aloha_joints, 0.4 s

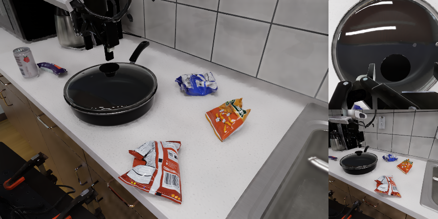R joints 2 -13 3 -143 4 131 7, 445 48 168, 0 4 -100, 12 99 4, 87. Camera 57 -428 427, 66 45 -60, 56 -83 1
[0.042, -0.230, 0.046, -2.495, 0.066, 2.279, 0.130, 0.99]

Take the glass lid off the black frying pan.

[0.028, -0.160, 0.055, -2.424, 0.021, 2.270, 0.178, 1.00]
